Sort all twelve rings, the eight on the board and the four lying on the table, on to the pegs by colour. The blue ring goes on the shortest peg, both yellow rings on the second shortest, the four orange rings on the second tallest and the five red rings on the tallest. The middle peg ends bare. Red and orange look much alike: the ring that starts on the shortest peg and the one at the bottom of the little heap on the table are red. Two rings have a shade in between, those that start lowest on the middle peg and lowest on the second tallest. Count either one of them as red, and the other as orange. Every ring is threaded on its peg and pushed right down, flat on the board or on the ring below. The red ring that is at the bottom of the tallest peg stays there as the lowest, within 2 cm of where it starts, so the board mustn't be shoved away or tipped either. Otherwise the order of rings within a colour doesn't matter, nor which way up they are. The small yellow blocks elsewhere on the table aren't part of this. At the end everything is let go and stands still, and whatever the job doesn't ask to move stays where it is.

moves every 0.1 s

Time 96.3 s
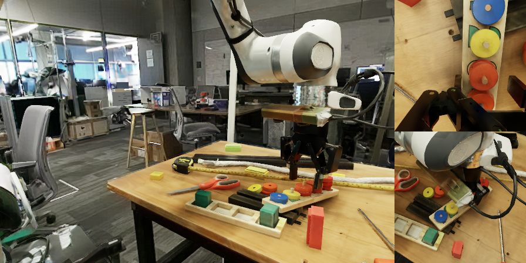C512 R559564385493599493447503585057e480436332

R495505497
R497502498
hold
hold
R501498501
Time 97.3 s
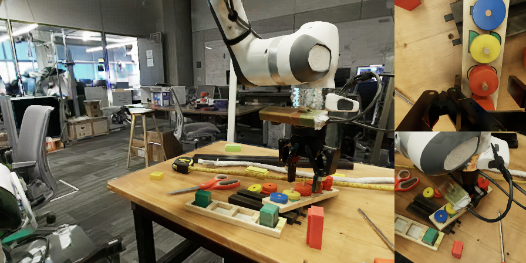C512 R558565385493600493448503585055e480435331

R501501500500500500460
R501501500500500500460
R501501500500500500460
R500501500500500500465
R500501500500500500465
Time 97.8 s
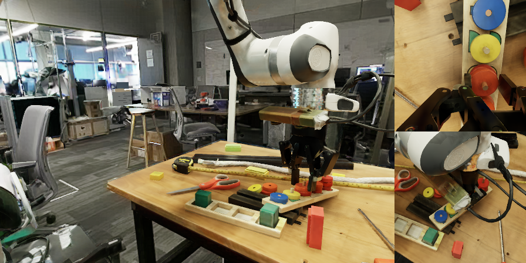C512 R558565384494600493448503585035e480435331

R499497500500500500465
R498492499
R498482499
R496473498
R499468500
R500466501
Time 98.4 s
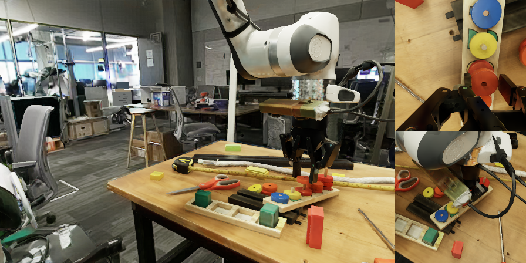C512 R559560385495600494448503585035e478433330

R506475504
R510484507
R513493509499500501490
R512498508
R512504508
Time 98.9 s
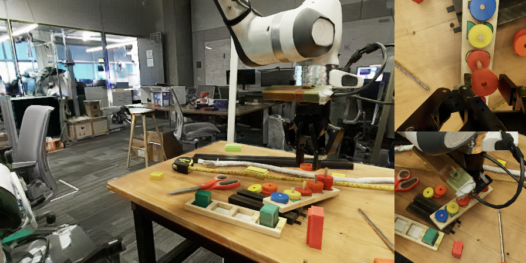C512 R561553387496600495448503585035e477432329

R511508507
R511510507
R511511507
R511510507
R510508506
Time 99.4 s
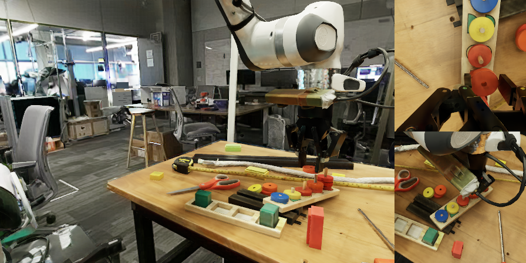C512 R563556388496600495448503585035e479434330

R509507505
R507505504
R506504504
R505503503
R504503503
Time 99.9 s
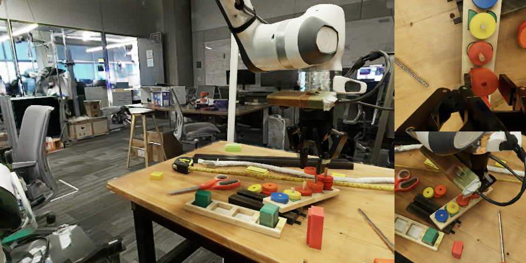C512 R564557388496600494448503585035e480435331

R504503503
R504503503
R504502503
R502501502
hold
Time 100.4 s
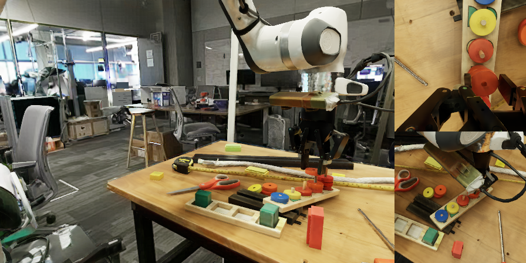C512 R565558389495600493448503585035e481437332

hold
hold
R499499499
R499499499
R499499499
R499499499
R499499499
R499499499
R498499499
R498499499
R498499500
R498499500
R498499500
R498499500
R498499500
R498499500
hold
R499500500
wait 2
R500501501
R501501501
R502501501
R503501501
R503501501
R503501502
R504501502
R504501502
R504501502
R505501503
R505502503
R505502503
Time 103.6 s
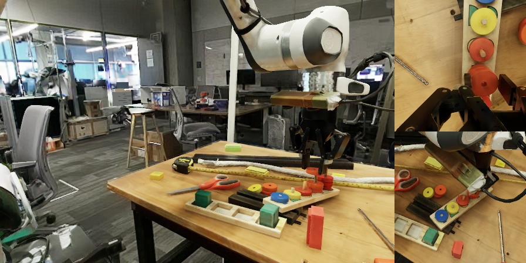C512 R566557389495600493448503585035e482437332

R504503503
R504503502
R503503502
R503503502
R502503502
R502502501
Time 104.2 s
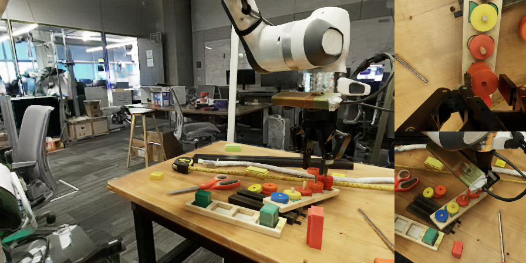C512 R567558390495600493448503585035e482438333

hold
hold
hold
R498499499
hold
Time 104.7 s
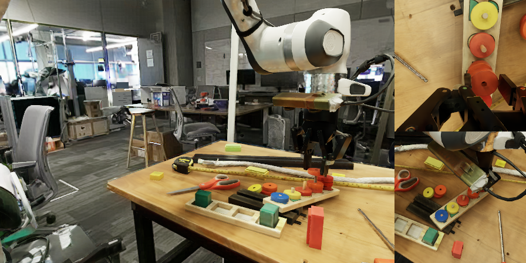C512 R567558390495600493448503585035e483438333

hold
hold
R499500500
hold
hold
hold
hold
hold
R500500500
R501501500
hold
hold
hold
hold
hold
R502501501
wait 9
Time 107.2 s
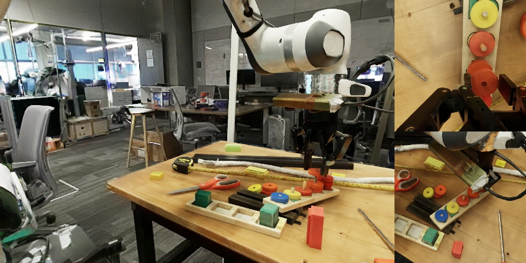C512 R568559390494600493448503585035e483439333

hold
R500500500
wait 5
R500501500
hold
R500501499
R500501499
R500502499
R500502499
R500503499
R500503500
R500504500
R499506499
R499508499
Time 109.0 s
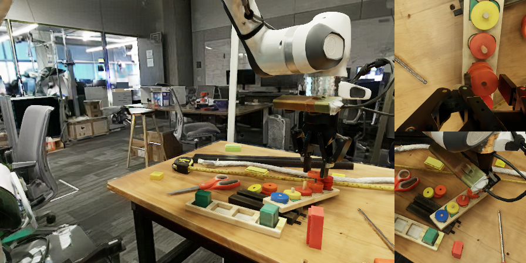C512 R567560390494600493448503585035e483439334

R499508499
R499509499500500500490
R499510499
R499509499
R500506500
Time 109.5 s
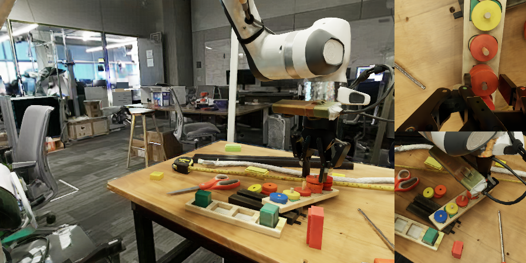C512 R566563389492599492448503585035e484440334

R501504501
R502502501
R502501501
R502501501
R501501501
hold
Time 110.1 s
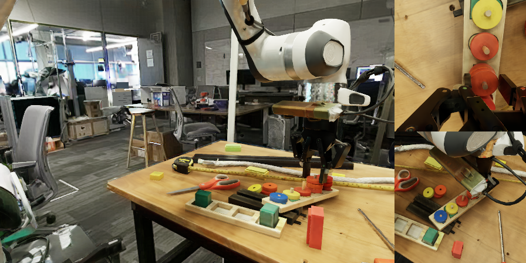C512 R567563390493599492448503585035e484441334

hold
R499501499
R498501499
R498500499
R498500499
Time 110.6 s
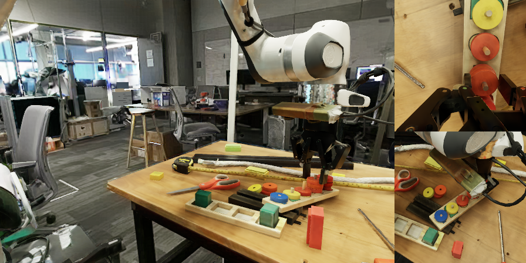C512 R567564390494600493448503585035e484441334

hold
R499499499
R499499499
R499499499
R499499499
R499499499
R499499499
R499499499
R499499499
R499499499
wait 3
R499499500500500500523
R500499500500500500523
R500499500500500500523
R500498501500500500517
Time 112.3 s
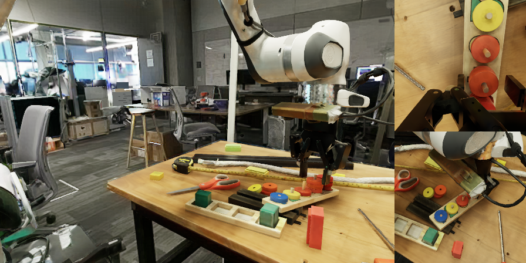C512 R566564389493600493448503585054e484440334

R501488502500500500508
R502479502
R499475504500502500500
R495474504500503500500
R483482508501508499500
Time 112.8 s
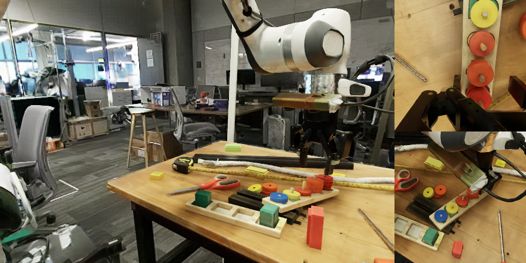C512 R567557390495600494448502586059e482438333

R471491512501513499500
R458499517501517498500
R454502520502519496500
R461503516502516496500
R467507512502514496500
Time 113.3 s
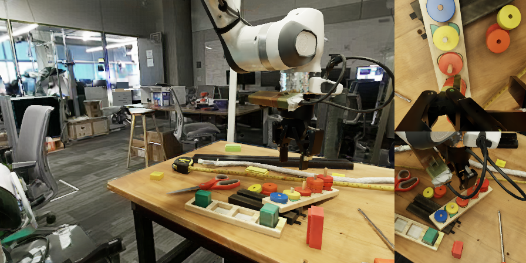C512 R555557396496600498463501593059e476433332

R475510508502513496500
R480512507501512497500
R483513507501510497500
R487509506500508498500
R491508506500506498500
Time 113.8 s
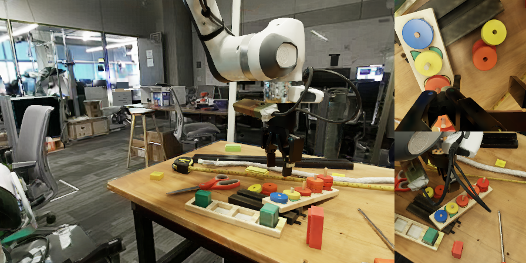C512 R548561398499600500472500596059e473432333

R494507505500505498500
R496507505500505498500
R496508505500505499500
R496508505500505499500
R496509506500504499500
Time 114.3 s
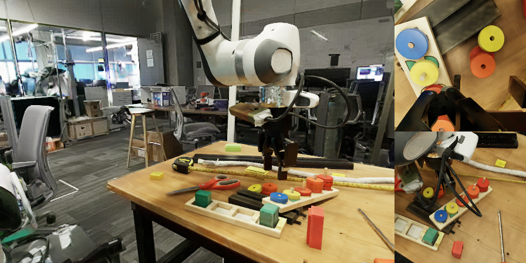C512 R546564398499600500474500597059e472432333

R498508506500504499500
R499506506500503499500
R500505506500503499500
R501504506500503499500
R501504506499503499500
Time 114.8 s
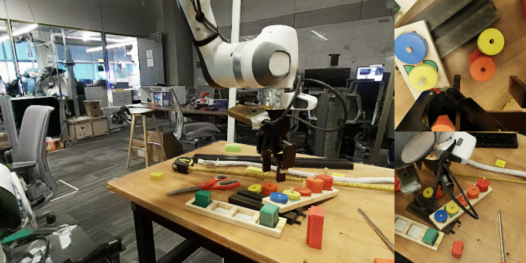C512 R545565398499600501475499597059e472432333

R501504506499503499500
R502503506
R503504504
R504503503
R505503501
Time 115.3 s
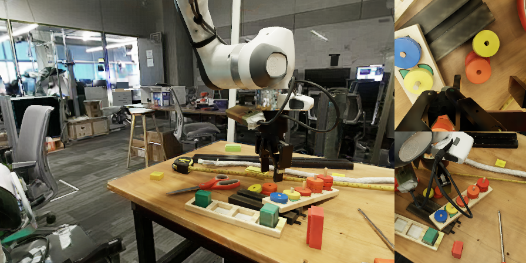C512 R544565400500600500478500598059e472432334

R505501501
R504500501
R503499501
hold
hold
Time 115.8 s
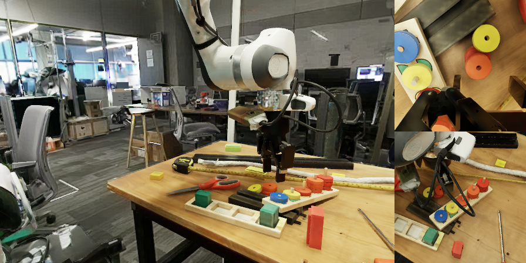C512 R546566400501600500478500597059e473433335

hold
R498500499
R498500499
R498500499
R498500499
R498500499
R498500499
R498500499
hold
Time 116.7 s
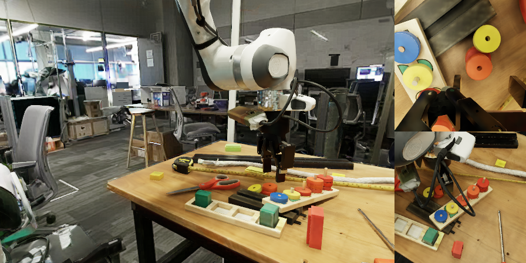C512 R545566400500600500478500597059e473433335

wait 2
R498502499
R497505498
R496507497
R495509497
R496509497
R496509497
R497510498
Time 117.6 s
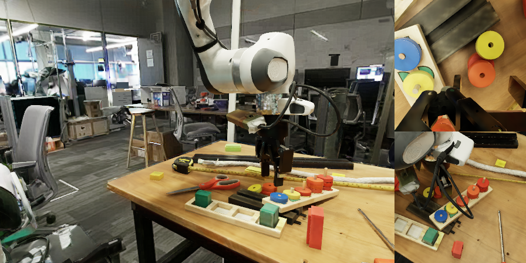C512 R544568399499600498477501597059e473433335

R497510498
R497511498
R498509499
R499507500502500498500
R500504501502500498500
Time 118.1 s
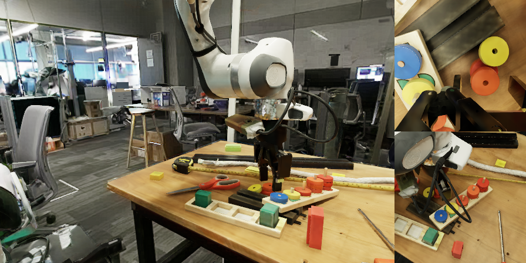C512 R543571398499600498477502597059e474434336

R500503501502500498500
R500502501502500498500
R500502501502500498500
hold
hold
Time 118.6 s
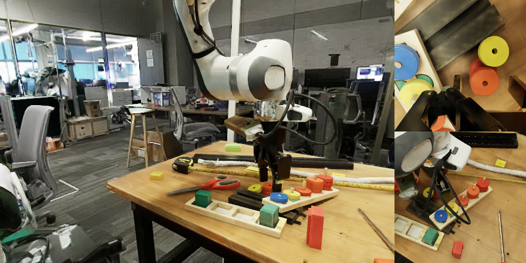C512 R543572398500600499477501597059e474434336

hold
hold
R500498500
R500498500
R500498500
R500498500
R500498500
R500498500
R500498500
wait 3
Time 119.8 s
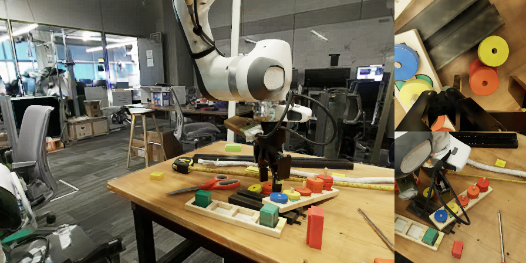C512 R543571398501600500477500597059e473434336

R499500499500500500460
R499500499500500500460
R499500499500500500460
R499500499500500500460
R499500499500500500463
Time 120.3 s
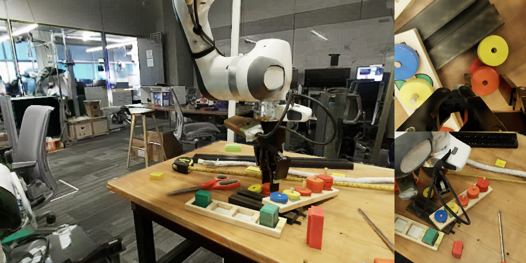C512 R543571399501600500477500597035e473434336

R499501499500500501465
R499500499500500500465
R499500499500500500465
hold
hold
hold
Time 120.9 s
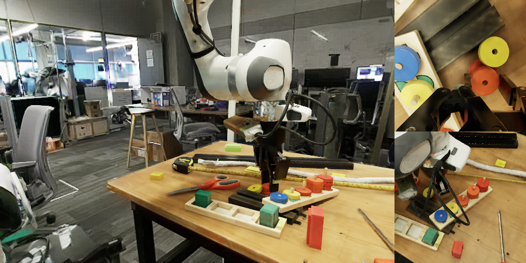C512 R543571398501600500477500597035e473433335

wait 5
R500493500
R499485499
R503469498500498501490
R505456496499497501490
R512452492498493503490
R520454489497490503490
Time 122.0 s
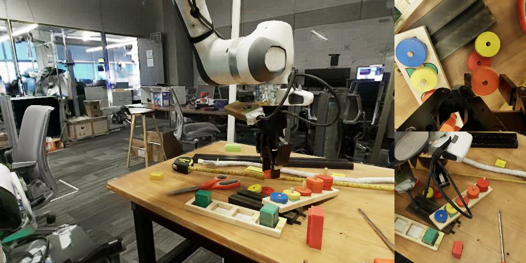C512 R544560398500600500476500597035e470430332

R533468484496486504490
R541483481496483505490
R539496483496484504490
R538503486496485504490
R535508490496486504490
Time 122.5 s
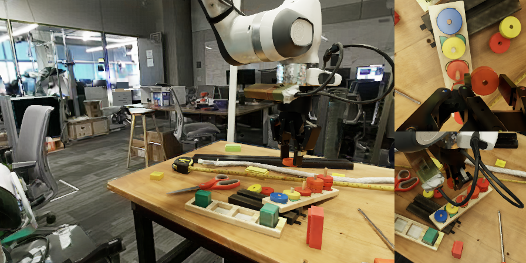C512 R554552391497600498461501592035e472429329

R532509494496487504490
R530509495496488504490
R525507497497490503490
R522509499497492502490
R519510500498494502490
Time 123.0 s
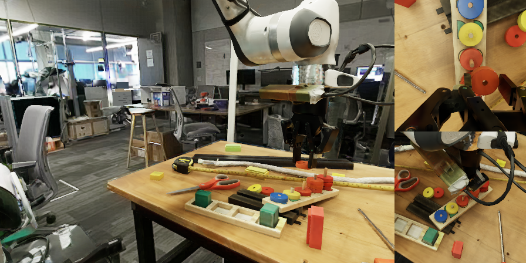C512 R560553389495600496453502588035e476432330

R518511501498494502490
R518512501498495502490
R518512501498495502490
R516511501498495502490
R514510501498496502490
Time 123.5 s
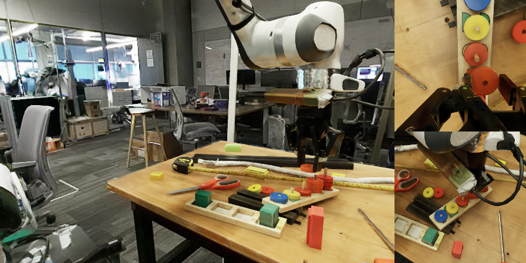C512 R563556389495600495451502587035e479434331

R512508501498496502490
R511507501498497502490
R510506500498497502490
R509505500498497502490
R509505500498497502490
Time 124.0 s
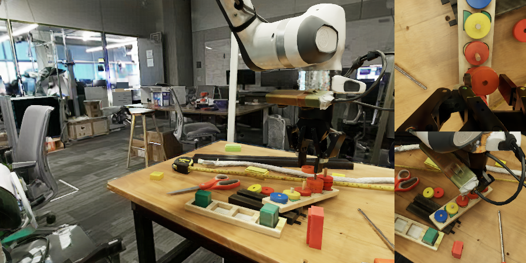C512 R563556389495600495451502587035e480435332

R509505500498497501490
R509505501499497501490
R507504502
R504501502
R502499502
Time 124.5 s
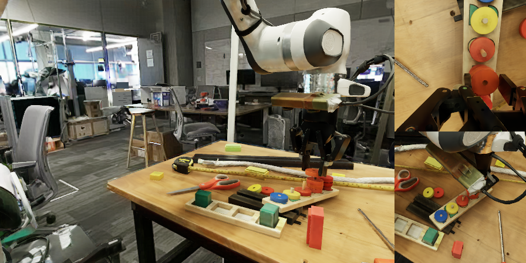C512 R566558389493600493448503585035e482438333

R500498501
R499497501
R498498500
R498499499
R498499498
R498499498
R498499498
R498499498
R498499498
R498499498
R498499498
R498499498
R498499498
R498499498
R499498499
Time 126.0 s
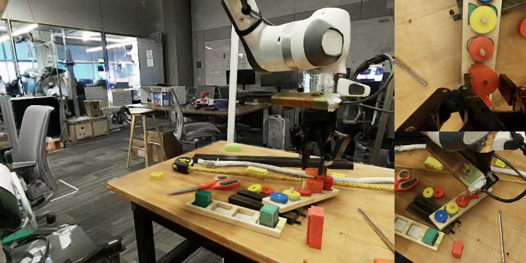C512 R566558389493600493448502585035e482438333

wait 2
R501500500
R502501501
R502502501
R502502501
R503502502
R503502502
R503503502
R504503503
R504503503
R504503503
R505503503
R505503503
R506504504
R506504504
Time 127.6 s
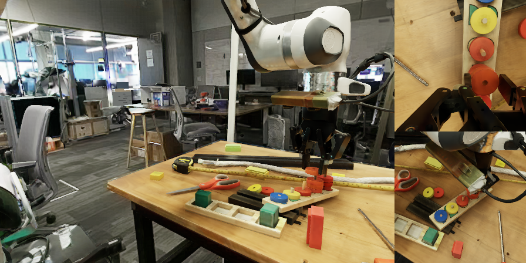C512 R566557389493600493448502585035e482437332

R506504504
R505503504
R505502503
R504502503
R504501503
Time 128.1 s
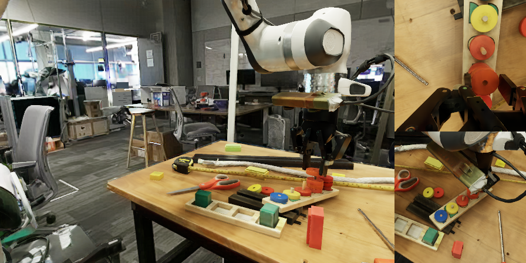C512 R566558389494600493448503585035e482438333

R504501503
R503501502
hold
hold
hold
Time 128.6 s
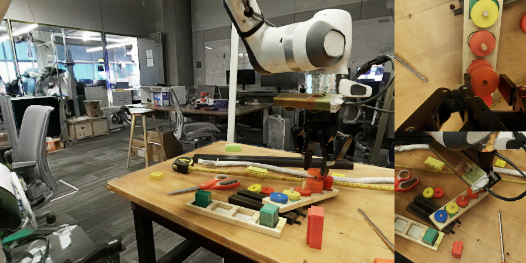C512 R568558390494600493448503585035e483439333

hold
hold
hold
hold
R498499499
R498499499
R498499499
R498499499
hold
hold
hold
R499499500
R499500500
R500500500
hold
hold
hold
hold
hold
R500500501
R501501501
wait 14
R500501501
R501501502
hold
hold
hold
